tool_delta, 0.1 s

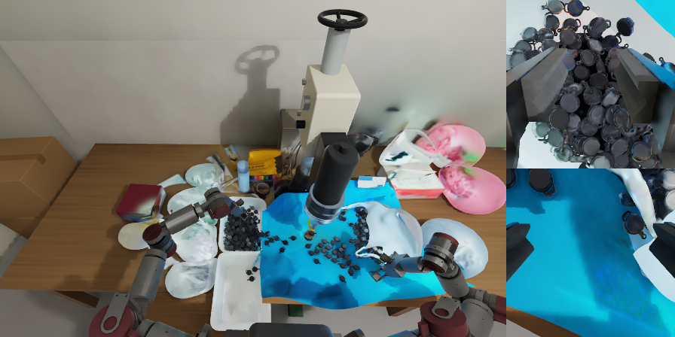R 534 1063 357, -2 95 30, 79 -17 59, 82. L -61 1071 630, 31 91 28, 67 0 -74, 36. Camera 1222, -1 75 66, 100 1 0

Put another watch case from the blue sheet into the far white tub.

R500500500 L518559503492502516501
